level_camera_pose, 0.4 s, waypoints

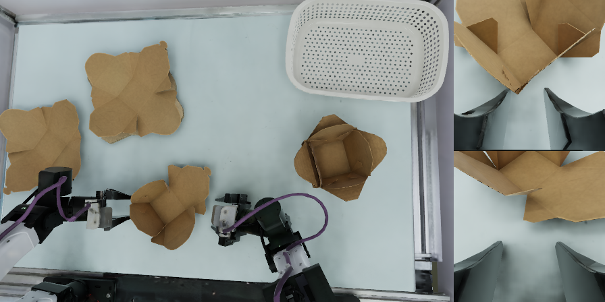R -136 853 -75, -94 30 12, 14 2 99, 66. L -343 817 -57, 90 45 -1, -1 0 -100, 41. Camera 872, -13 99 10, 99 13 0
R466713231406530512514502599066 L414704236590545499499500400041

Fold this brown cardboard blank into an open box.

R467712232405529513514500599066 L414703235591542498498499400040
